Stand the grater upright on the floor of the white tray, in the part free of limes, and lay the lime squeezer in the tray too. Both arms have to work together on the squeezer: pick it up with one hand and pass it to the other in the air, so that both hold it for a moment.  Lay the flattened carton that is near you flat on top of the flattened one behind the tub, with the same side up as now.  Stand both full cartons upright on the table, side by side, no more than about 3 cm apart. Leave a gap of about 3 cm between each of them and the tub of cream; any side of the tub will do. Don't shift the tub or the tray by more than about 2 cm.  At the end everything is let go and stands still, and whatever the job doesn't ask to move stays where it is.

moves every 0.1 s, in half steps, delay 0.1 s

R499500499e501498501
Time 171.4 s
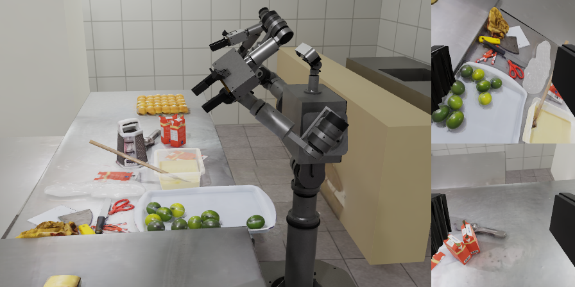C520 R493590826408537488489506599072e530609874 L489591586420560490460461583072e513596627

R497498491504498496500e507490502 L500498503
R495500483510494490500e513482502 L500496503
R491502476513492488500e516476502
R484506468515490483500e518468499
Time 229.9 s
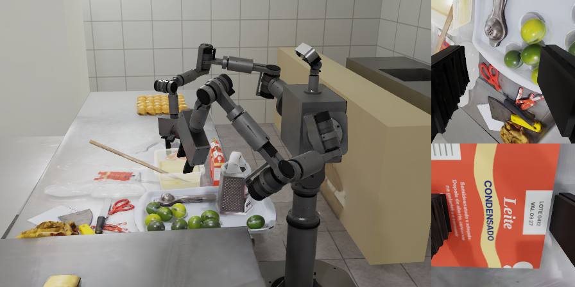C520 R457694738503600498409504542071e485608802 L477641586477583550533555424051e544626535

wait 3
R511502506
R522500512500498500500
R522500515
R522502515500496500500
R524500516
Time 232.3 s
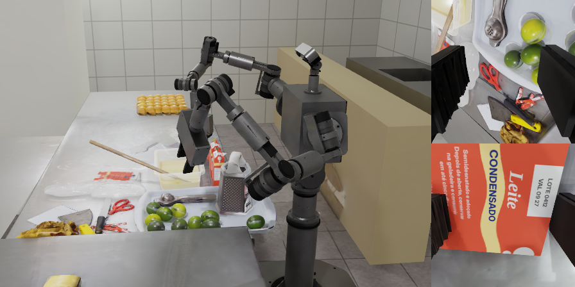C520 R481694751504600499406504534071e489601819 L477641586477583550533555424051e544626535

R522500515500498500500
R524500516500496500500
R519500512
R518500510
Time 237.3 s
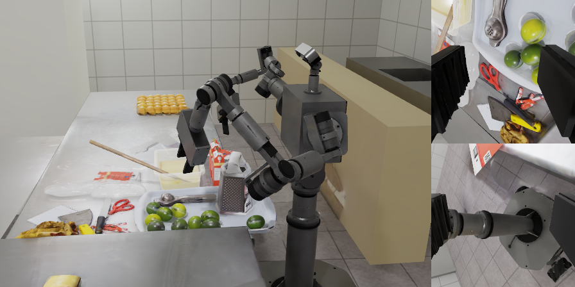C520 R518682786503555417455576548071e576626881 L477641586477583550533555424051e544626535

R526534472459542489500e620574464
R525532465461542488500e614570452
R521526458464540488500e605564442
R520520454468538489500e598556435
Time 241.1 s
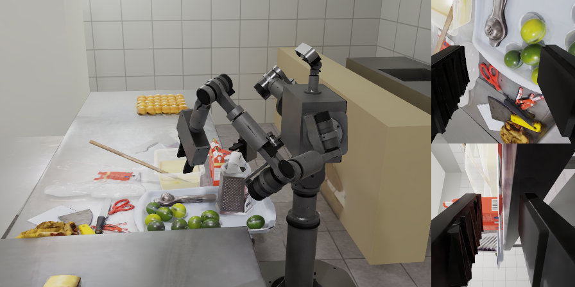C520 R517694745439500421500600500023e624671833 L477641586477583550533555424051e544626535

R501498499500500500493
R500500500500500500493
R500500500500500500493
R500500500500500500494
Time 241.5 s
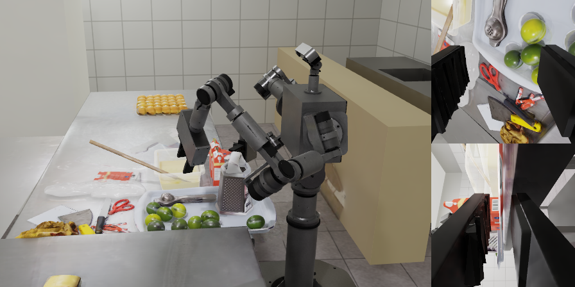C520 R517694745439500421500600500012e624671833 L477641586477583550533555424051e544626535

R500500500500500500495
R500502500500500500495
R500500500500500500495
hold
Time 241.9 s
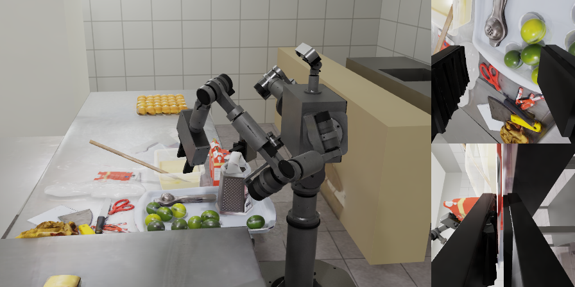C520 R517694745439500421500600500003e622671836 L477641586477583550533555424051e544626535

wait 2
R500468511496490504506
R499436523491480508500
R501446533495472510500
R500464538497466508500
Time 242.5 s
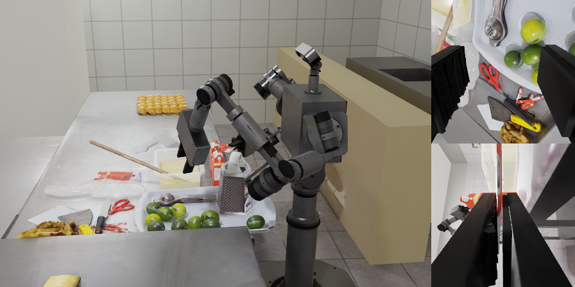C520 R517685749450494414496600495003e616671845 L477641586477583550533555424051e544626535

R497468541500466508500
R496468542503466509500e423496564
R492466541508466503500e422486560
R485462542516470502500
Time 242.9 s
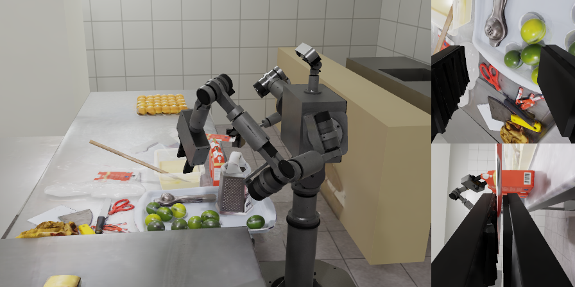C520 R516678758474493404495600494003e598667862 L477641586477583550533555424051e544626535

R482462539521474499500
R479466536527476496500
R482468531528480495500e419438549
R479470528530482494500e425438538
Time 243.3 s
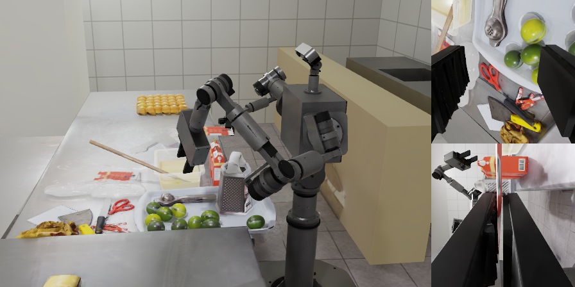C520 R512669767495514401499599514003e577652877 L477641586477583550533555424051e544626535

R474470525531486495500
R477472522534488495500
R480474522534490492500
R478476521534490492500e430422508
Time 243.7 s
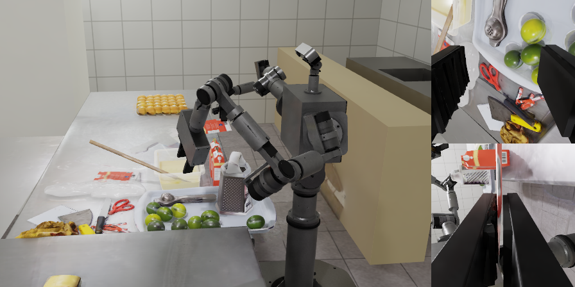C520 R508664772504535407502593535003e563637882 L477641586477583550533555424051e544626535

R478476521534490492500e429430498
R475472521533490494500
R477474519533490494500
R478476521534490492500
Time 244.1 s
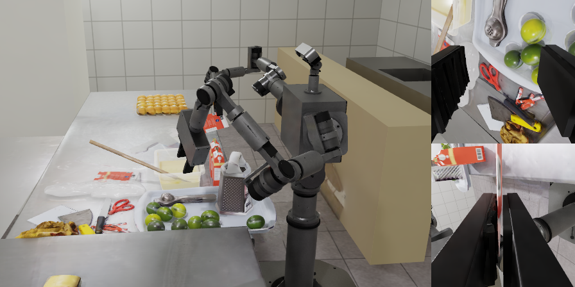C520 R503659777513557419504581558003e548618881 L477641586477583550533555424051e544626535

R478474521533490491500
R475472521531490492500
R475474521534490492500
R477474519534490492500
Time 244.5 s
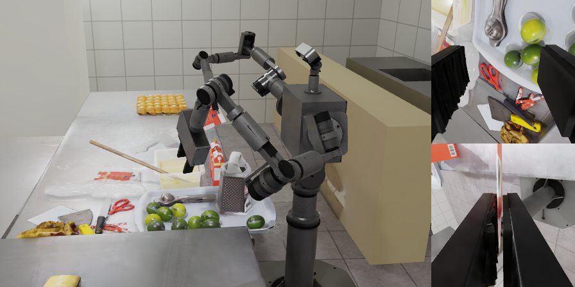C520 R498653782524574438504563577003e536600874 L477641586477583550533555424051e544626535

R487486510518494496500
R494496500
hold
hold
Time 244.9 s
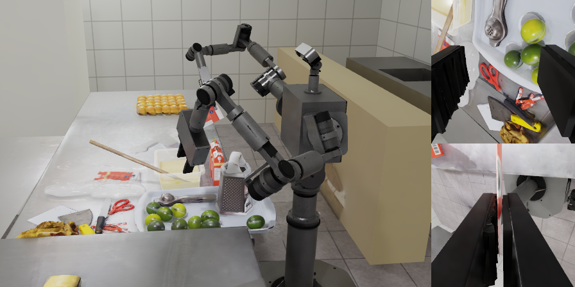C520 R496650783526579444503557582003e529590867 L477641586477583550533555424051e544626535

hold
R486498497500502503500e496496496
R451492483503506509500e481480480
R408484464505510517500e460464455
R371478440506512524500e441456432
R345476409505512528500e422458409
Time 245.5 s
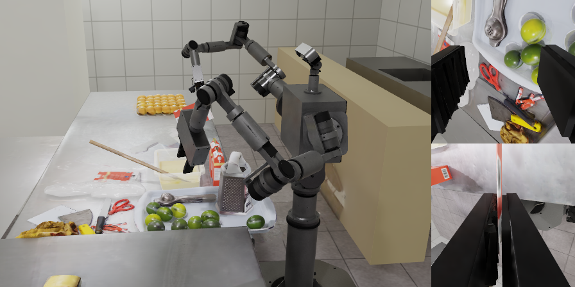C520 R477647775512583445503555583003e522586859 L477641586477583550533555424051e544626535

R334478374501510530500e407472387
R338488334494508528500e396496370
R353508306487508524500e395524357
R374530289480508516500e399556353
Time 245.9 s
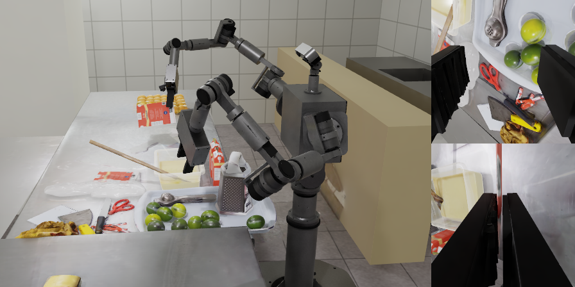C520 R437644735487578439496561579003e500588829 L477641586477583550533555424051e544626535

R400556284476508506500e409588352
R425576301472510496500e429608361
R445590326471514492500e452616377
R463600359475518488500e473616399
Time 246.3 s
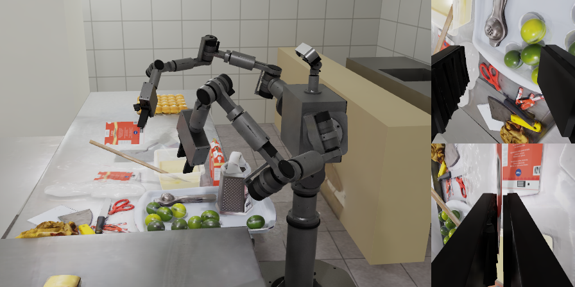C520 R421657699481565427502575566003e487604805 L477641586477583550533555424051e544626535

R477596395478518485500e487602419
R488578429485514487500e497578442
R495550463492508491500e501548466
R500518486e500518489
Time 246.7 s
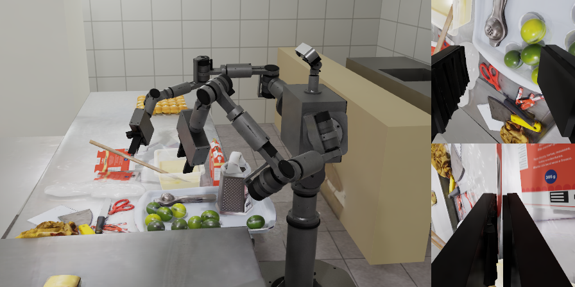C520 R418673681478558422515581556003e485621791 L477641586477583550533555424051e544626535

R501506499
hold
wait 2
R499510499
R499522496
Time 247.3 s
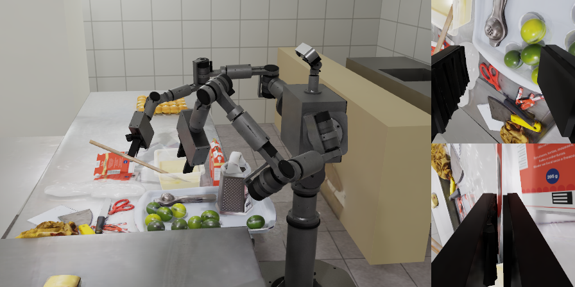C520 R418674681478558422515582556003e485623790 L477641586477583550533555424051e544626535

R500520497
R501512499
R500510497
R501508499500500500515
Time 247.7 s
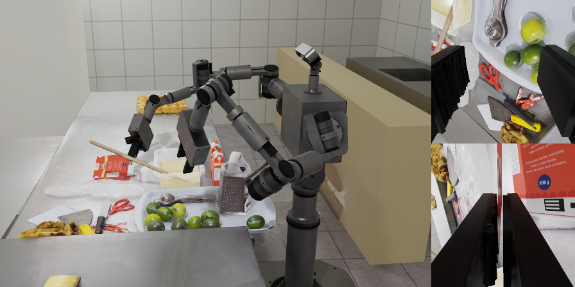C520 R417677681478558422515582556003e485625790 L477641586477583550533555424051e544626535

R501506499500500500515
R500512500500500500531
R500520500500500500526
R500524500500500500532
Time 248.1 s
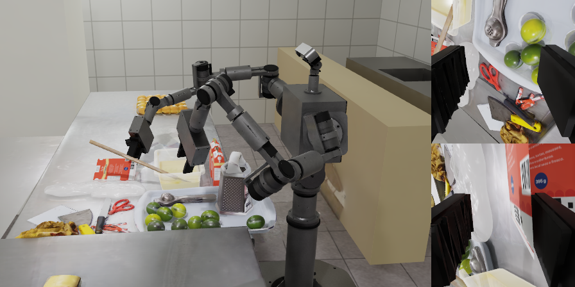C520 R417680681478558422515582556045e485626789 L477641586477583550533555424051e544626535

R501526499501500499527
R505514511501500499505
R508500523
R506498527
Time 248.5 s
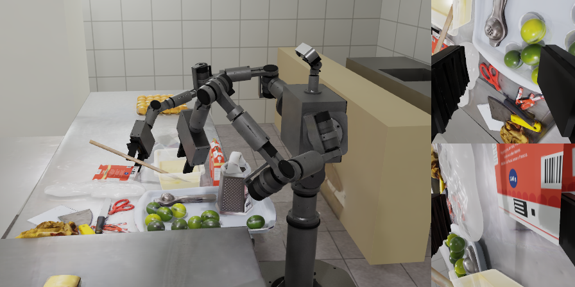C520 R419682683478558421515582556072e484627792 L477641586477583550533555424051e544626535

R506498527
R506498527
R509498527
R508498529
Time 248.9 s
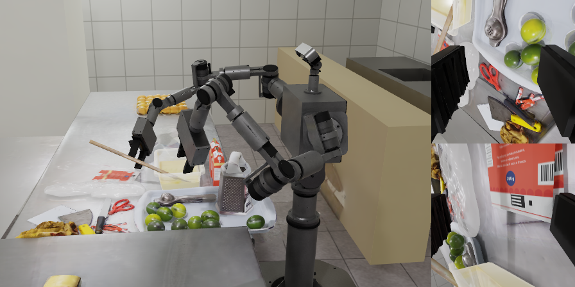C520 R420681689478558421515582556072e484625800 L477641586477583550533555424051e544626535

R504498518
R509466533
R515432554
R515418563
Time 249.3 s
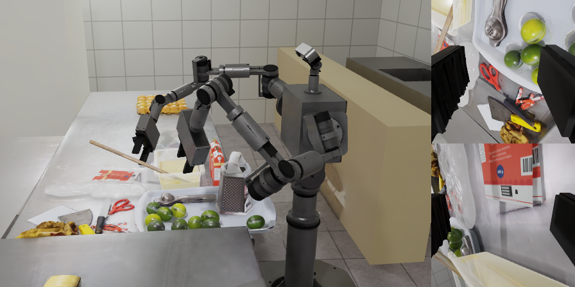C520 R422675696478558422516581556072e484619809 L477641586477583550533555424051e544626535

R510416565
R513416560
R515416560
R508450534
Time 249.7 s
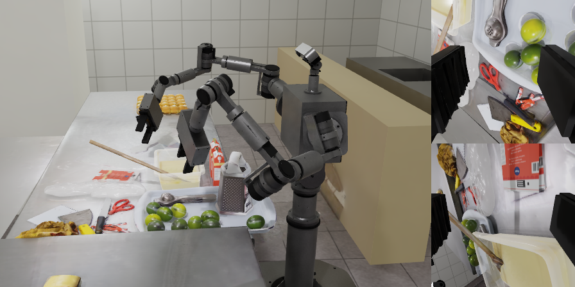C520 R426657709478558421516582556072e487609820 L477641586477583550533555424051e544626535

R498486507
R500500500
hold
hold
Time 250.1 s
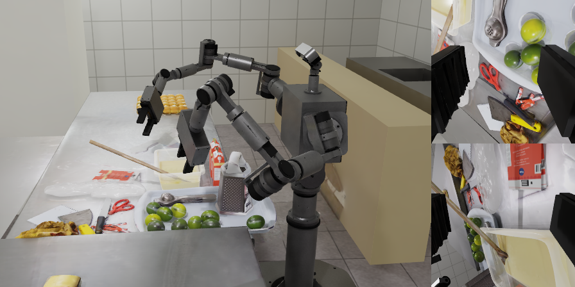C520 R426654711477557421516582555072e489606824 L477641586477583550533555424051e544626535

hold
hold
hold
hold
